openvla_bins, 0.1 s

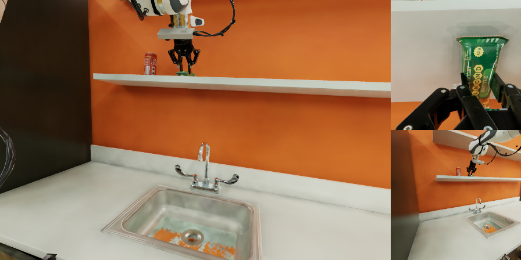R -43 -261 844, 7 83 56, -96 -11 27, 35. Camera 424, 6 -99 -16

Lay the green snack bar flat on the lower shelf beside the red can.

128 128 128 128 128 128 103
